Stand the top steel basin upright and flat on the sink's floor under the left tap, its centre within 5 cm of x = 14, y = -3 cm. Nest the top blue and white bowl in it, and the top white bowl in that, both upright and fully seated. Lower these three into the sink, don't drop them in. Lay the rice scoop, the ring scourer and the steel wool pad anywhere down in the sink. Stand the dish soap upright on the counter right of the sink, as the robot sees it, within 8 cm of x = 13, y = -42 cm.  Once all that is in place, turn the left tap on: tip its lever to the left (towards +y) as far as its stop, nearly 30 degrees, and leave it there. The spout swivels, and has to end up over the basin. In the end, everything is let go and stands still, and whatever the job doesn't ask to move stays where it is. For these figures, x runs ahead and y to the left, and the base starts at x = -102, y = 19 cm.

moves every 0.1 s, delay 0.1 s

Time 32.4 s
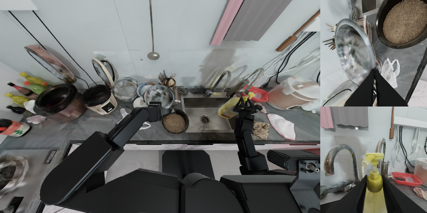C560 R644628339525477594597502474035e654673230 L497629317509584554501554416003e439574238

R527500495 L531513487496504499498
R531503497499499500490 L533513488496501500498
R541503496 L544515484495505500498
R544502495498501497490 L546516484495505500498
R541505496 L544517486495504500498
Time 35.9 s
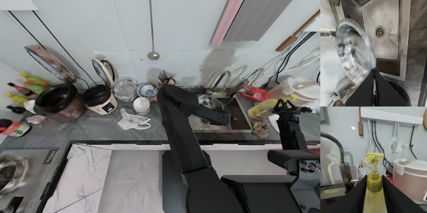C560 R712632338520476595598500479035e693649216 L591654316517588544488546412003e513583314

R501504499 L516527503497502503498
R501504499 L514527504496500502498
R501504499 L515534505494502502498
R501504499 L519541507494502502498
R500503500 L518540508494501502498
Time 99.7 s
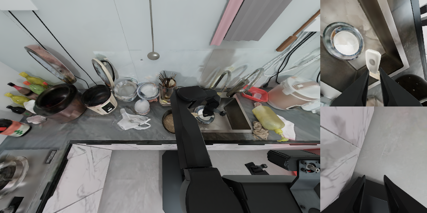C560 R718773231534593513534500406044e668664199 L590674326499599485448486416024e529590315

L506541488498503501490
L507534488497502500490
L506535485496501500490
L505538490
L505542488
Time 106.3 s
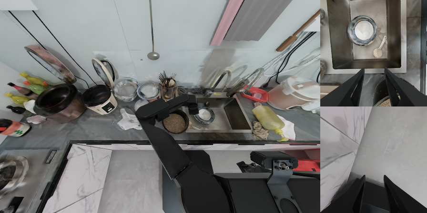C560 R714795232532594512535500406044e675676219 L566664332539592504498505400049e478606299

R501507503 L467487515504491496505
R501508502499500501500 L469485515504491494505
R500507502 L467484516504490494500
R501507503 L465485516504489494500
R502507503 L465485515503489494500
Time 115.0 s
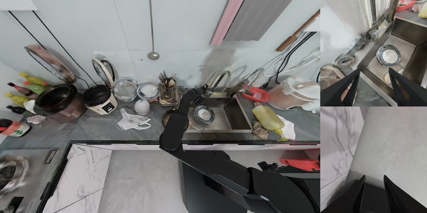C560 R776804231532594512534500406044e737685219 L574648355554570547559509420069e511606266

hold
hold
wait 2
Le502486502
Le504471504
L496499500e506462505
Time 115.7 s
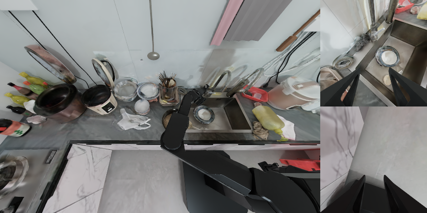C560 R776804231532594512534500406044e738685219 L576648355555569547559508419069e512605267

Re496502492 L495499500
Re496502492 L496499500
Re496502492 L499495503
Re496502492 L499498501
Re496502492 L498499500
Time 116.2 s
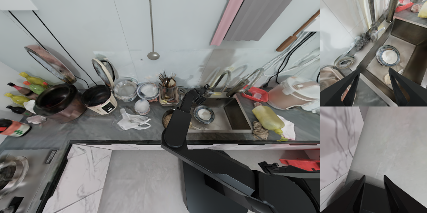C560 R776804231532594512534500406044e738685219 L575648355554570547558509419069e513596268

Re496502492 L499495501
Re496502492 L500496502
Re496502492
Re496502492
Re496502492
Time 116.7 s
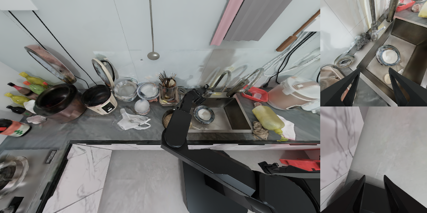C560 R776804231532594512534500406044e738685219 L575648355554570547558510419069e513595268

R500502501 L501502505
R499504501 L502505509
R499508500 L503512518500498499500
R499509501 L506515525500498498500
R500510501 L508518517
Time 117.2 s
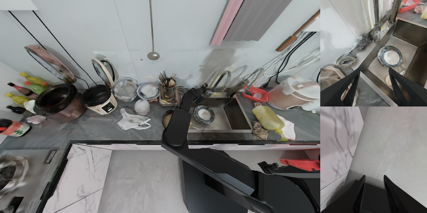C560 R776805231532594511534500406044e738686219 L574648359554568550560510421069e514596269

R500510501 L506521518499499500506
R500509501 L503520512499499500506
R499509501 L506523517499498499500
R500508501 L505521511
R499509502 L506524517
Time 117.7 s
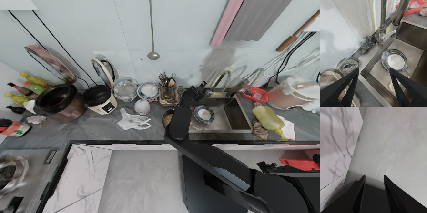C560 R776808231532594511534500406044e738689219 L575652367554566552563510423074e518599275

R499508502 L506520512
R499509502 L506522518499498499500
R499508502 L505521511
R498509502 L506524517498498499505
R498508502 L506520511499499499505
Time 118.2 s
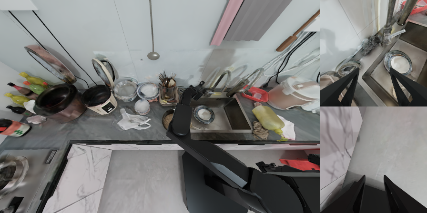C560 R777811230532594511534500406044e738692219 L576656374553565554564509424075e522604281

R498509502 L507522517
R498509503 L505520511
R498510503 L506522518499498500500
R498509502e497510496 L506520511
R498510502e497510496 L507522515499498499500
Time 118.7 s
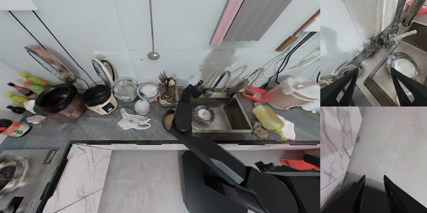C560 R777814231532594511534499406044e738695219 L577661380553564555566509425078e526608285

R497509502 L507519510
R496511496 L508522514498499499505
R495510495 L508520509498500499505
R495511495 L509522515499499499500
R496509495 L508520509
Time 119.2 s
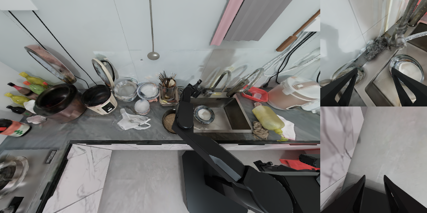C560 R777817233532594512535500406044e738698219 L578665386553563557568509427082e530612290

R499509496 L509522512
R501508498 L508520506
R501510500 L510522511
R501508501 L509520507
R500509501 L511522509
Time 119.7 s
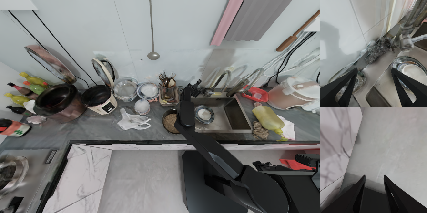C560 R776820232532594512534500406044e737701218 L580669391553563557568509427082e534616294

R500509501 L512523507499500499500
R500509501 L512523508
R500507501 L511520503
R499504501 L509518503
R500502499 L509516503
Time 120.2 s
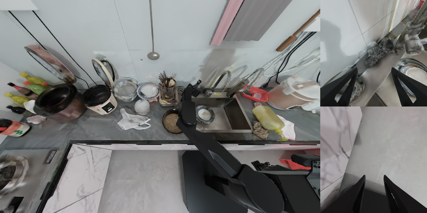C560 R776823232532594512534500406044e737704218 L583673394553562558569508428082e538619297

L510517504
L512517503
R501500502 L510518503
R501500503 L509518502
R501500503 L507516501
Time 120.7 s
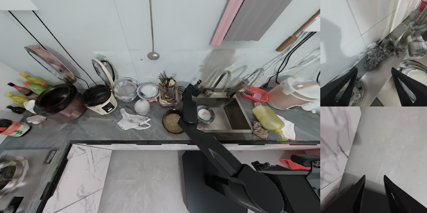C560 R775823231532594511534500406044e737704218 L585674396553562558569508428082e541621299

R502500503 L506514499
R501501502 L506513499
L506513499
R501501498 L506513499
R501501497 L506513499
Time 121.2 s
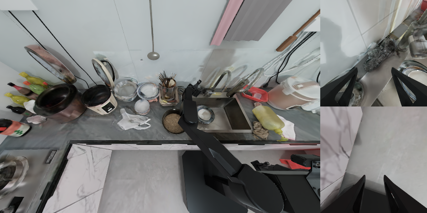C560 R775823233532594512534501406044e737704219 L585675397553562558569508428082e542621299

R501500497 L505511498
R501500497 L502505499
hold
R498501500e502500503
R495503500e502500507
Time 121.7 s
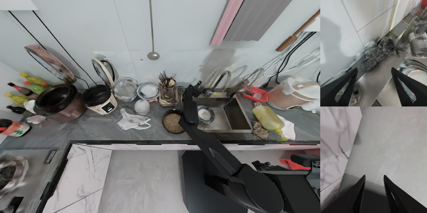C560 R777823232533594512530502405044e737704218 L586678396553563557569507428082e543623300

R495503498496490501500
R500501498
R500501497
hold
hold
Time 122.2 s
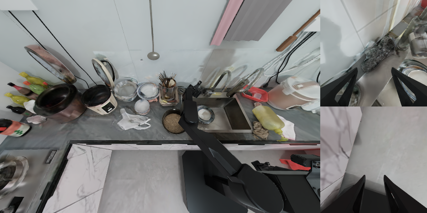C560 R776823232532594512534501406044e738704219 L586678396553563557569507428082e543623300

hold
hold
hold
hold
hold
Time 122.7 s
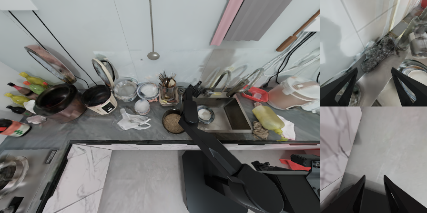C560 R776823232531594512534500406044e738704219 L586678396553563557569507428082e543623300

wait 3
L502504502
L503507504
L508512509499499500500
L512515512
L512515513
L509515512
L503513511
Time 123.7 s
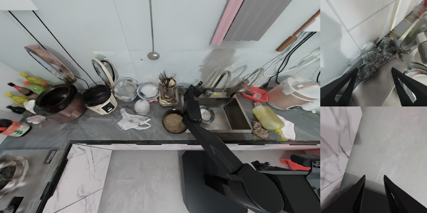C560 R776823232531594512534500406044e738704219 L591683400554563556568506427082e550626304

L502511509
L502510508
L503510507
L502508503
L500506499
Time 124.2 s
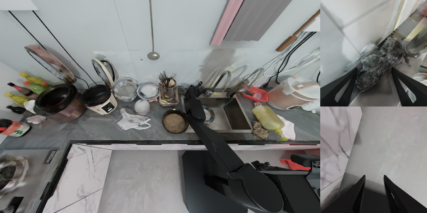C560 R776823232531594512534500406044e738704219 L594687404553562557569506428082e557629307

L501504493499500501489
L502504487499501501489
L501502485499501500486
L499502486499501500492
L502501489499501500489
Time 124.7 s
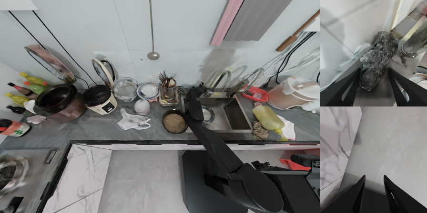C560 R776823232531594512534500406044e738704219 L596688402553563557569507428068e554629306

L503501491499500500493
L504501492500501500488
L504502493500501500492
L502502495499500500485
L498502495499500500489
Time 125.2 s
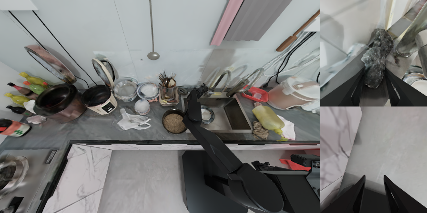C560 R776823232531594512534500406044e738704219 L599688398553563557569507428045e551629304

L495501497500500500490
L494501497500500500491
L489499497499499500491
L485497496
L478492494
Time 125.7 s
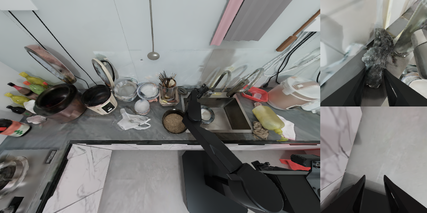C560 R776823232531594512534500406044e738704219 L600688397554563556568507427042e549628304

L474487493
L472484492
L473481494
L475478495
L476475496
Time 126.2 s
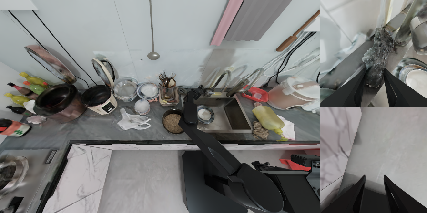C560 R776823232531594512534500406044e738704219 L591687393553565554568506427042e543627300

L484478499
L491484501
L498488502
L498489502
L497489503
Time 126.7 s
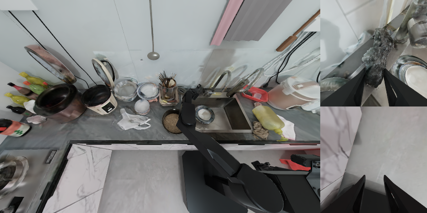C560 R776823232531594512534500406044e738704219 L586684391553565555568506427042e539625297

L497489503
L497491502
L497495501
L497499500
hold
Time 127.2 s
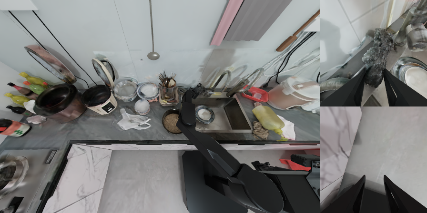C560 R776823232531594512534500406044e738704219 L586681392553564556569506428041e539624297

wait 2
L493498497499499501490
L488496494497499501490
L478491489495499501490
L472489486494499502490
L479491491497499502490
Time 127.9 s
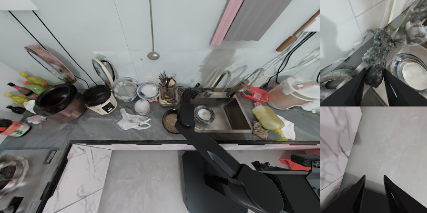C560 R776823232531594512534500406044e738704219 L580679389551568552569503428041e535621295

L486494489497499502490
L493498482495499502490
L496498478496499502490
L499498478497499501490
L507501477497500501490
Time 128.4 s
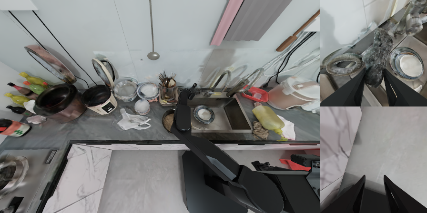C560 R776823232531594512534500406044e738704219 L571676381546574550573501432041e528618288

L512502476498501502490
L514502476498501501490
L513503476498501502490
L512503476498500502490
L513503476498500502490
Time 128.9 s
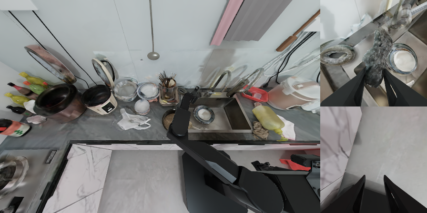C560 R776823232531594512534500406044e738704219 L573676371542577548575500434041e522616281

L514503476498500501490
L516504477498500501490
L518504478497500502490
L520503479498501502490
L522503482499501501490
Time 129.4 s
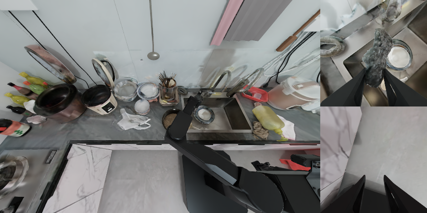C560 R776823232531594512534500406044e738704219 L578678361537580547578500438041e519616277

L521504483498500501490
L524505485498500501490
L528505486498501501490
L532507487498501501490
L538507489498502500490
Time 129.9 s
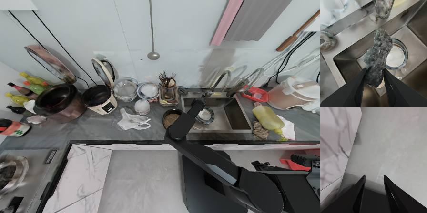C560 R776823232531594512534500406044e738704219 L585679355532582547582501442041e520616278

L541508488498503500490
L538510489498502501490
L537510488497502501490
L538511487497502501490
L538512487497502501490
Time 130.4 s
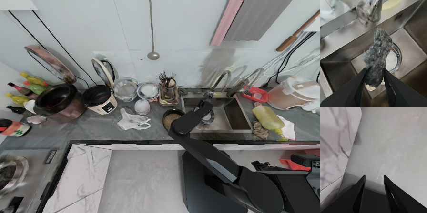C560 R776823232531594512534500406044e738704219 L598679353529583547584502445041e526616285

L539514486496502500490
L539516485496502500490
L539516485496502501490
L540515485496502501490
L541514486497502500490
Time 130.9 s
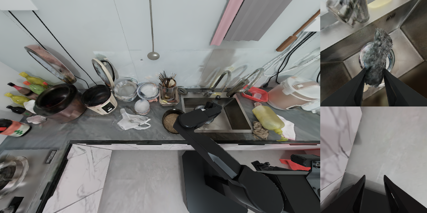C560 R776823232531594512534500406044e738704219 L611682349526585545585502448041e535617294

L542516486496501500490
L542517487496501500490
L546517490497501500490
L545519492496500501490
L546521496496500501490
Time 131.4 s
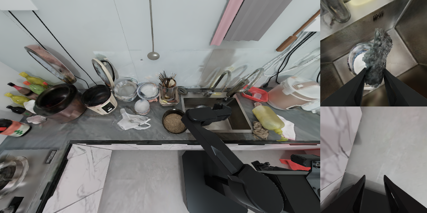C560 R776823232531594512534500406044e738704219 L627686346523587543587502450041e549620303

L544521500497499500490
L529517500497499500490
L528518500497499500490
L533519503497497500490
L532519499496499500490
